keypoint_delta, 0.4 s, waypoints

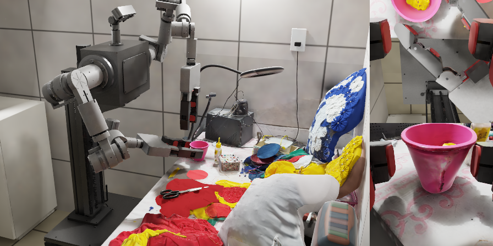R 45 830 1894, 86 28 42, 43 2 -90, 106. L 20 693 1893, -3 100 -6, -35 -6 -93, 106. Camera 890, 0 34 94, 100 0 0

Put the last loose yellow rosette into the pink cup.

R462475476501502499499502498 L500500500500500500500500500
